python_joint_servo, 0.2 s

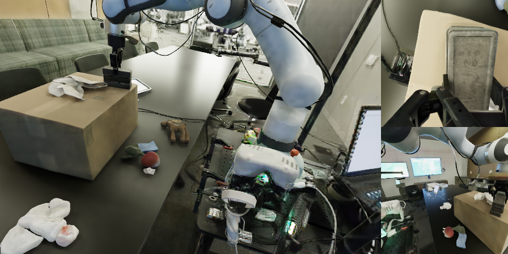R joints -14 46 4 -64 -2 113 -32, 755 -148 346, 2 1 -100, -36 93 1, 52. Camera 199 652 664, 15 -83 -53, -95 -28 16
arm.servo_j([-0.247, 0.806, 0.075, -1.125, -0.037, 1.975, -0.552])
arm.gripper.move(0.052)

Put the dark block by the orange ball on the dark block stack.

arm.servo_j([-0.247, 0.801, 0.072, -1.124, -0.032, 1.978, -0.555])
arm.gripper.move(0.012)
